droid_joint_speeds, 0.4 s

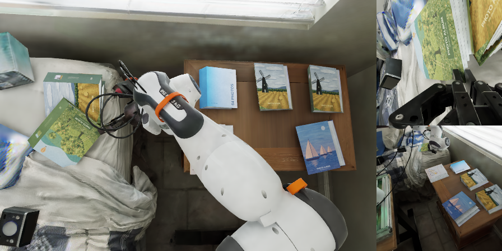R joints 25 74 5 -66 74 119 116, 554 525 40, -28 85 -45, 47 -28 -84, 11. Camera 427 323 876, 15 -9 -98, -5 -100 8

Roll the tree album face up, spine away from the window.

[-0.08, -0.35, 0.20, -0.73, 0.55, 0.41, -0.30, 1.00]
